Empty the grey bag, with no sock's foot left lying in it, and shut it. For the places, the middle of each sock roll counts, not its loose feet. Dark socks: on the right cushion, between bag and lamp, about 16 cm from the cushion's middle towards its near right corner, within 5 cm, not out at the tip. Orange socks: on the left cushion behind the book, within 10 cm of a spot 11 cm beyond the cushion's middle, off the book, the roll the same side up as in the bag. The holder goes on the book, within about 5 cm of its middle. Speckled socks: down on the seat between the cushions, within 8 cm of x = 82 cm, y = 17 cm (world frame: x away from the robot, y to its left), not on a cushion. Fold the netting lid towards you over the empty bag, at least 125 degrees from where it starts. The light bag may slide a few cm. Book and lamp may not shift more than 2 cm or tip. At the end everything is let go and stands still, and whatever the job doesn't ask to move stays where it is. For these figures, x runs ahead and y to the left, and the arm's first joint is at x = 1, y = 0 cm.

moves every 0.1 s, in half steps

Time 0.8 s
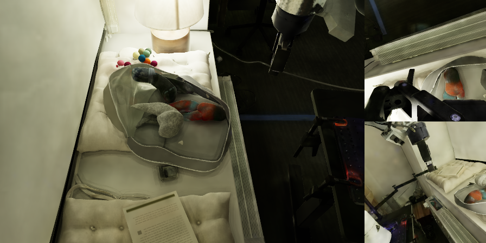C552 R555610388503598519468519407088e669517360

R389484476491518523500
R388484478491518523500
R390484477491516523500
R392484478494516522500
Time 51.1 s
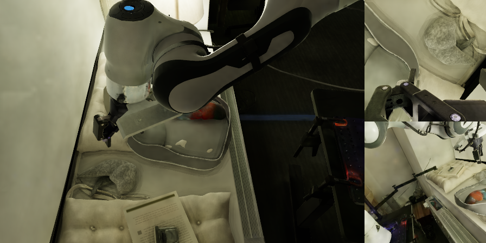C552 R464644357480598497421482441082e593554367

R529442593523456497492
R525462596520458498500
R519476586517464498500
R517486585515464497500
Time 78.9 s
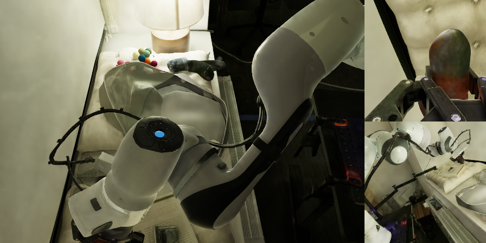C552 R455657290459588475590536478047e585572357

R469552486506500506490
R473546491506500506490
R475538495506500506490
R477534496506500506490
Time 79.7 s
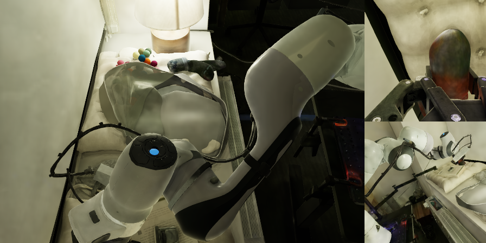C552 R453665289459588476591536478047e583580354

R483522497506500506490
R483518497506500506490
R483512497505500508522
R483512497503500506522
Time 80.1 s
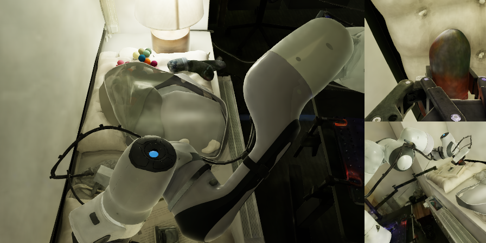C552 R453666289459588476591536478050e583581353

R483512497503500506522
R486512496503500506515
R489510496502500504505
R493506496
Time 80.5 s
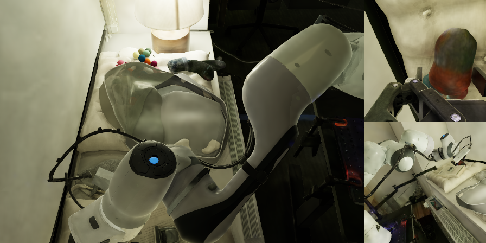C552 R452668288457588478590539480069e582583352

R497502498
hold
R501496503
R501498503
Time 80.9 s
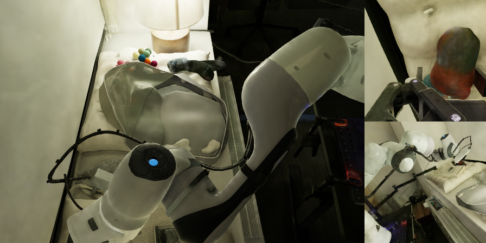C552 R451668288457587478590539480068e582584352

hold
hold
hold
hold
hold
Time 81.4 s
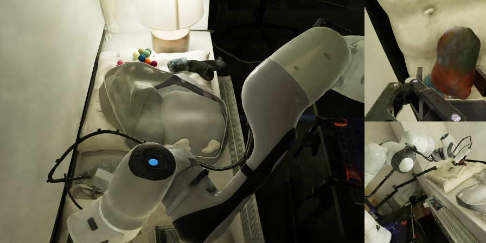C552 R451668288457587478590539479068e582584352

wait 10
R517474507
R529450515
R549416531498510499500
R569390548498520499500
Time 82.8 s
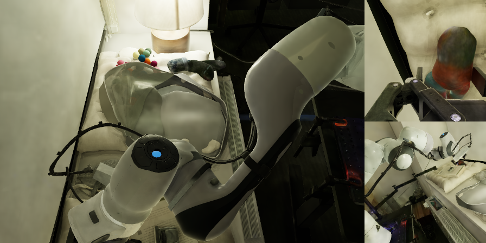C552 R452662290456587477589539476068e584577354

R587382565498534499507
R600386582498542499507
R611392596499548497510
R614396602499552497500
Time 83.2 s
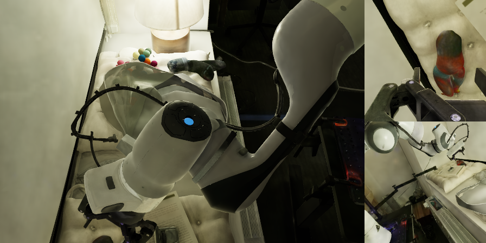C552 R461646299452586484582538458078e592557358

R593426578501538498513
R593424578500538500508
R592420580498542499507
R594412588496548500500
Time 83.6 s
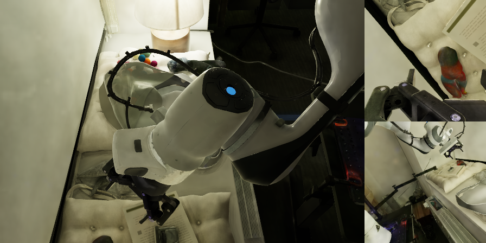C552 R472635310450587494572537441088e604541359

R597402595494550499500
R598404593487550499500
R597410592481548496500
R593418590475546495500
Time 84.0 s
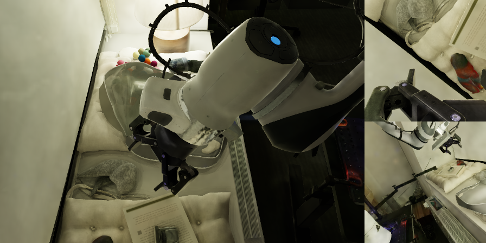C552 R482622323449586499555532423088e619529360

R587426589473546495500
R579434583474542496500
R573440578474538496500
R562452560478532498500
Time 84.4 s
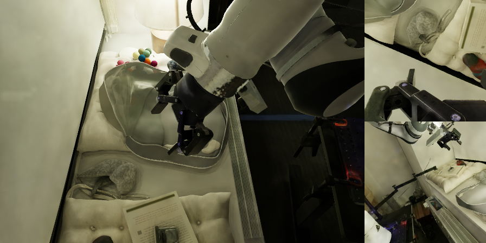C552 R490612336450586499536520409088e632522361

R554456562478530498500
R547460565477530500500
R537466555479524499500
R530470559475522504500
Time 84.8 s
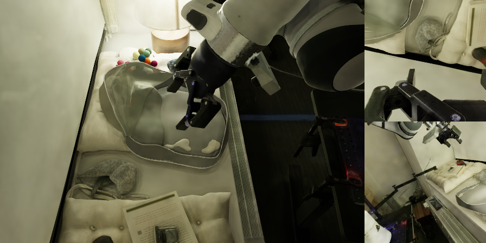C552 R496607346450586497520508402088e640520361

R525472559469520505500
R519472567464522509500
R515472574462522513500
R509476575462524513500
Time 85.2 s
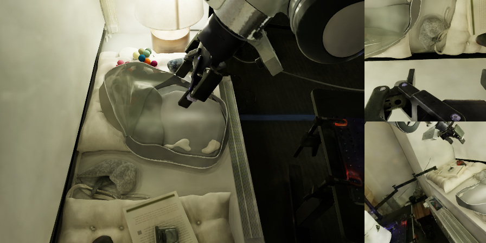C552 R498604357446583488506489401088e645518362

R506478576461524514500
R500482572461524514500
R496486570461524514500
R489490566461524514500
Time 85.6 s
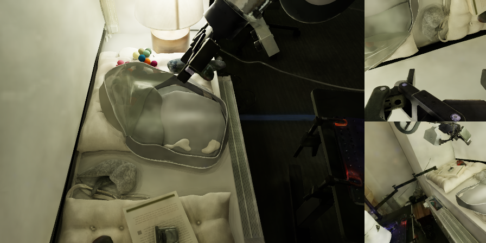C552 R499602369439577479491467406088e646518363

R485494565461524514500
R476500565464524514500
R469506565464524514500
R456512567465526512500
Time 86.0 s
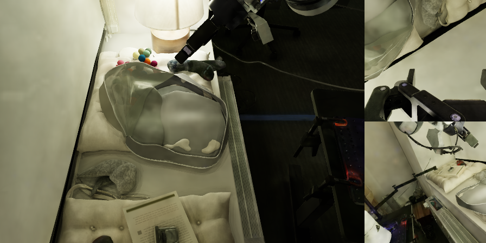C552 R498603381431568476478449417088e645518365

R445514570465528512500
R433518574466530510500
R425524576466530510500
R435518555476520509500
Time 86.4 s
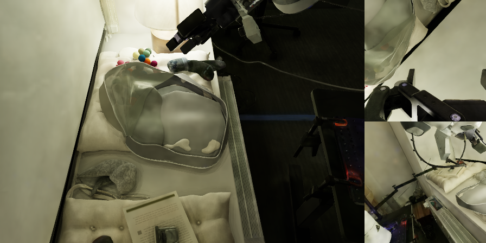C552 R493606392425562477466434432088e639520368

R432520553478520510500
R426522554475522511500
R434516545480518511500
R429522553480522511500
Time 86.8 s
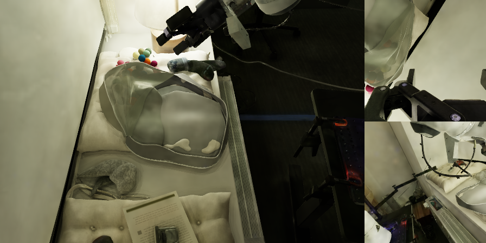C552 R488610399421557480460426446088e632523371

R423528559477526512500
R434520549482520510500
R430526556481522509500
R424528562478526510500
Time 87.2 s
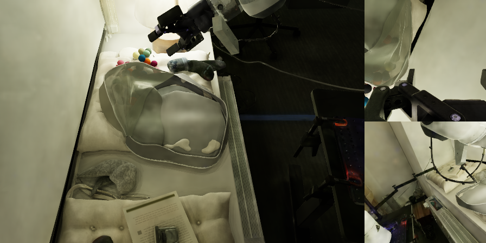C552 R482614406417553483456419461088e625526374

R434520549483522509500
R429526558482524508500
R426530563479528508500
R433524555482526508500
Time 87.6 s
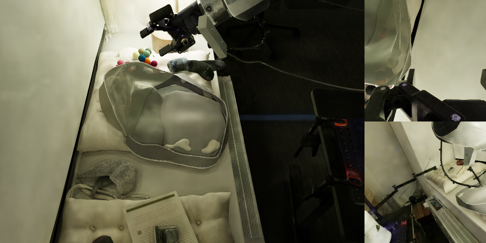C552 R475618413414549487455414475088e618531377

R428528562484524507500
R424532566487524506500
R417534574487526506500
R427528561490520506500
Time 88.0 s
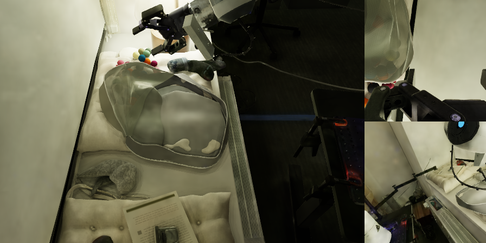C552 R469622422412547493455412486088e611537380

R426532563490520506500
R423532568490522506500
R416534576489526507500
R427528561491522507500
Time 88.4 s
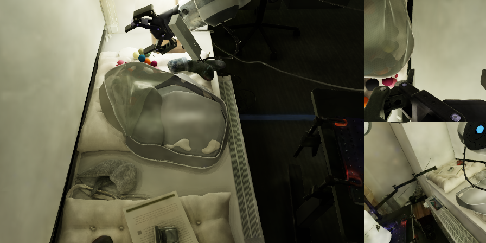C552 R461626430411545499455411494088e604544383

R426534563490522506500
R424536566490522506500
R419538575489524507500
R429532561492520505500
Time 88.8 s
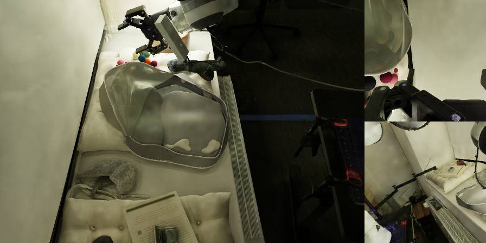C552 R454631438410544504456410504088e597554386

R434544556492518505500
R437548551495516504500
R445540542497512505500
R451544536500510504500
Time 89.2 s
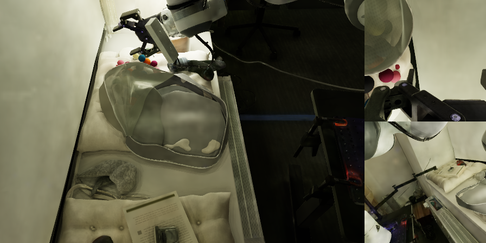C552 R449637444410544508457410510088e592564388

R457544530501506503500
R463542527
R469532521
R471526518
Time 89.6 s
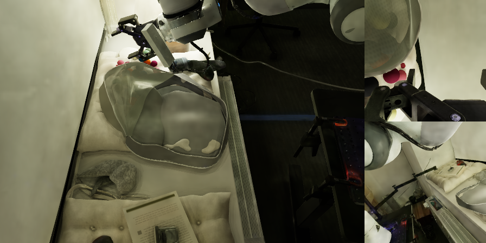C552 R446643447411544509457410511088e590571389

R473522514
R476520514
R478522510
R480522511
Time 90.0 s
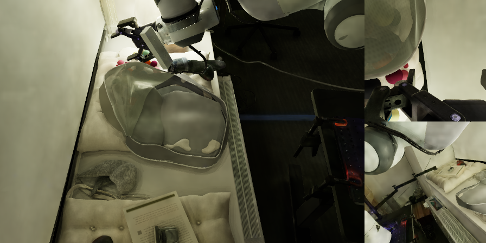C552 R445646448411544509457410511088e588575390

R481522509
R481520509
R482514508
R483508509
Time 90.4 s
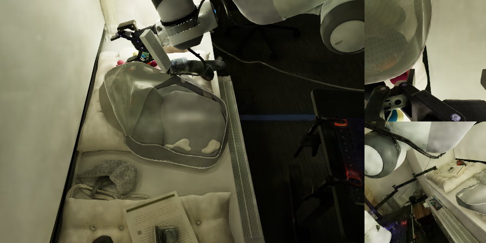C552 R444648449411544510457410511088e588577390

R484504507
R485502505
R485502505
R488504505
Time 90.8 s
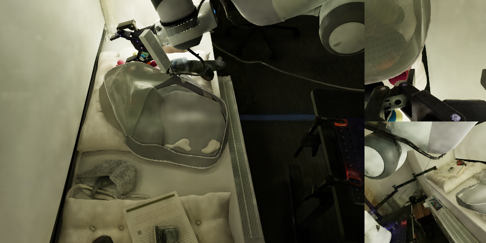C552 R444648449410543510458410511088e587578390

R488504505
R492504502
R495502501
hold
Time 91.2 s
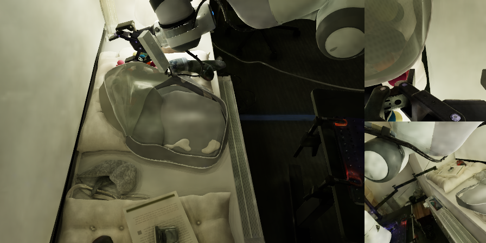C552 R442649450410543510458410510088e587581390

hold
R499498497
hold
hold
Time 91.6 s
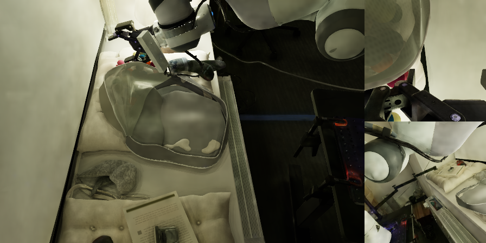C552 R442649450410542511459410510088e587581390

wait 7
R497498489499496502500
R492498479501490503500
R485496470500486504500
R480494463500480504500
R479498460500476507500
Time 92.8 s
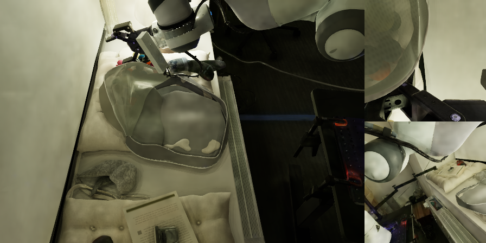C552 R440648446409542506459409508088e587581390

R480504458498472511500
R486506457499470513500
R491506460500466516500
R498500468502470517500
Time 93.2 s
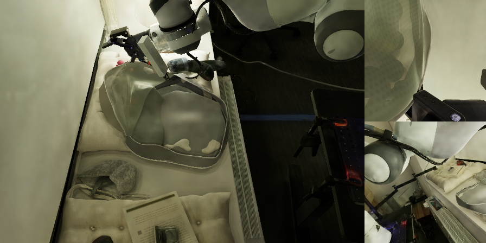C552 R438650440408538494462408504088e587582391

R501492475500476516500
R503488479501482514500
R505490480500486512500
R508482482497488517500
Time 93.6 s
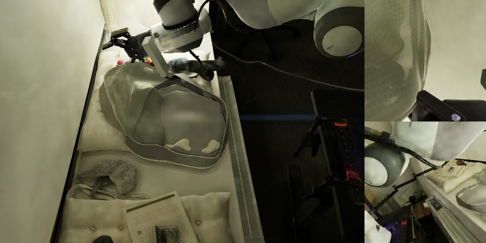C552 R438649439407534488465406502088e588582393

R511472481492488521500
R517462482488486528500
R523454481488484532500
R528446480489484535500
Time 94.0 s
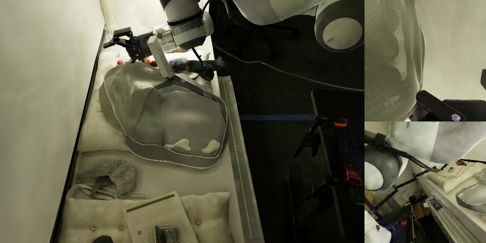C552 R438647437405524480474403505088e590581397

R532438477490486536500
R537430473497488537500
R540424468502488536500
R543414463512490539500
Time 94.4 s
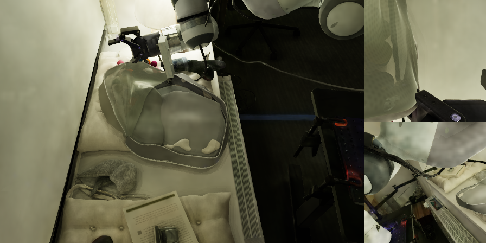C552 R442642435404510473488401507088e593578401

R546408457520490542500
R538422467517494533500
R530440476512498523500
R523454485507500516500
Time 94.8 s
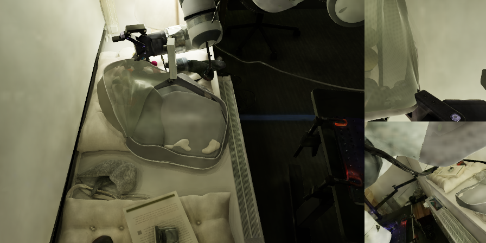C552 R445637431405501470499400500088e595573403

R516460489504502514500
R512462491502502513500
R510462494502502513500
R511470497504502509500
